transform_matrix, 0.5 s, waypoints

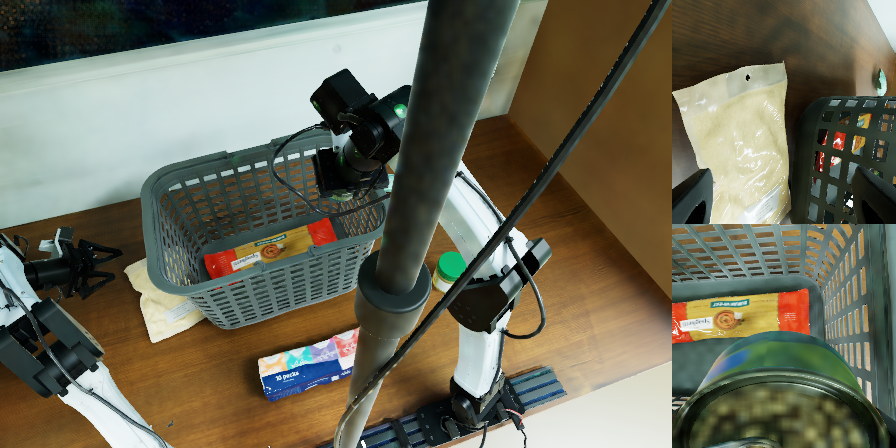R 361 -108 338, 46 9 -88, -1 -99 -11, 75. L 486 364 105, 33 -76 -57, 12 -56 82, 70. Camera -110 53 886, 57 -18 -80, -31 -95 0
right matrix: 0.886 -0.012 0.464 0.361 -0.062 -0.994 0.092 -0.108 0.460 -0.110 -0.881 0.338; gripper: 0.075
left matrix: 0.937 0.117 0.329 0.486 0.335 -0.563 -0.755 0.364 0.097 0.818 -0.567 0.105; gripper: 0.070

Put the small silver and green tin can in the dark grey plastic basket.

right matrix: 0.950 0.045 0.308 0.385 0.016 -0.995 0.096 -0.058 0.311 -0.086 -0.947 0.260; gripper: 0.069
left matrix: 0.937 0.118 0.328 0.486 0.335 -0.564 -0.755 0.364 0.096 0.817 -0.568 0.105
